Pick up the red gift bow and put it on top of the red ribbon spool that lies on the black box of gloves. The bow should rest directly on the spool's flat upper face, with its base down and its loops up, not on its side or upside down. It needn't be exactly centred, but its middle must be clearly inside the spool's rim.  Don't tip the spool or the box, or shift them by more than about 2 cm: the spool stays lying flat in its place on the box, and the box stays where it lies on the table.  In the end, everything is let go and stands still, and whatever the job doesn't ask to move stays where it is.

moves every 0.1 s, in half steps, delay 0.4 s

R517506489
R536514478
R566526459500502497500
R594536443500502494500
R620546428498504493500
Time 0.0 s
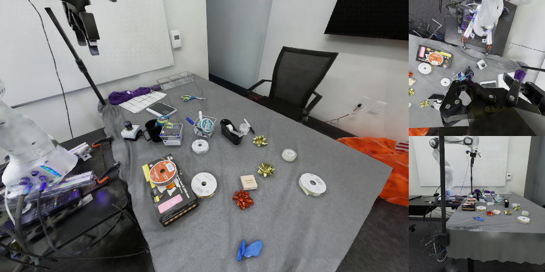C543 R404526386474597500428481567088e320458323

R635552420498504493500
R643556416498504493500
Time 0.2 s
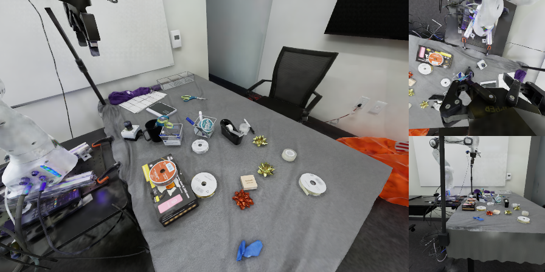C543 R407527384474597501429481567088e322458323

R647558415498504493500
R650560414496504492500
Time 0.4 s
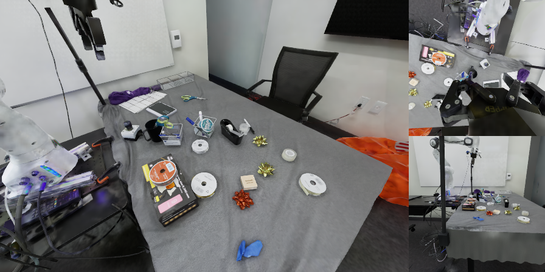C543 R414530380476597501429482568088e324457325

R650562414496504492500
R649564413495502491500
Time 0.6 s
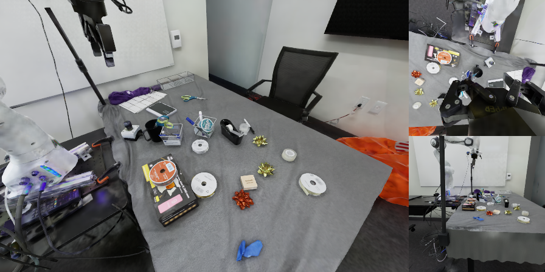C543 R423535374478597502430483570088e328456327

R649566413494502492500
R647570412494504492500
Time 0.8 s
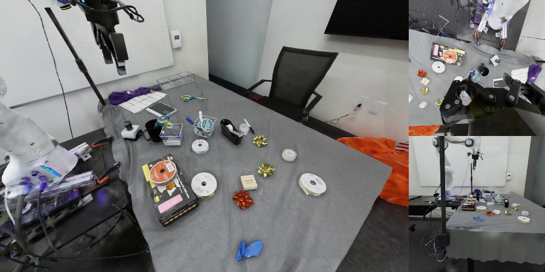C543 R431538369479598503431483571088e333455329

R647572415495504491500
R647576417496504492500
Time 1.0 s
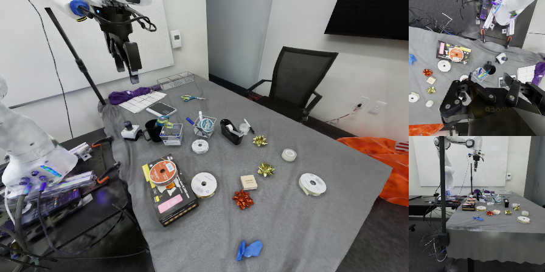C543 R441543363481598503432485572088e339454333

R646578422499506492500
R645582423499506492500
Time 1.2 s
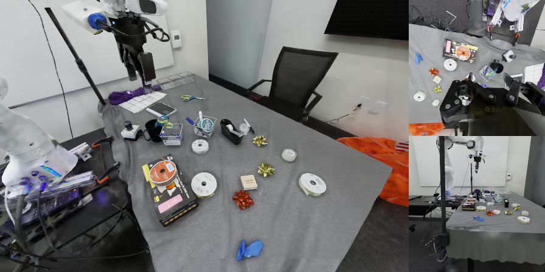C543 R451548357483599502433487573088e346454336

R646586422499506492500
R645590423499504492500
